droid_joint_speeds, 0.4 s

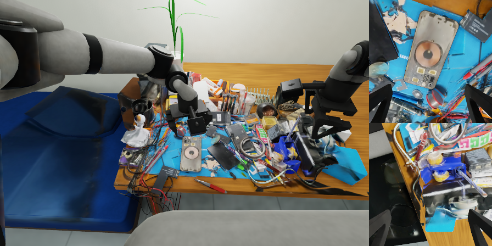R joints -78 80 -76 -127 13 51 -65, 391 -268 219, 0 0 -100, 97 -26 0, 89. L joints -78 30 -86 -82 -13 -32 -62, 453 48 118, -12 -6 -99, -24 97 -3, 83. Torso joints 419. Base. Camera 65 62 561, 69 0 -72, 0 -100 0

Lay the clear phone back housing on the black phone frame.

[0.00, 0.00, 0.00, 0.00, 0.00, 0.00, 0.00, 0.01, 0.17, -0.03, -0.06, -0.10, -0.59, -0.07, 0.25, 0.08, 0.000, 0.000, 0.000, 0.000]
